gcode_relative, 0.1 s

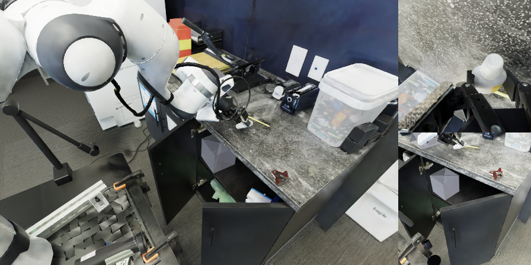R 790 101 441, 56 -42 -71, -5 84 -54, 41. Camera 291 -361 984, 39 63 -67, 85 -52 0

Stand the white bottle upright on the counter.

G91 G1 X5.1 Y-2.0 Z0.2 A-5.9 B4.7 C7.4 S1.2
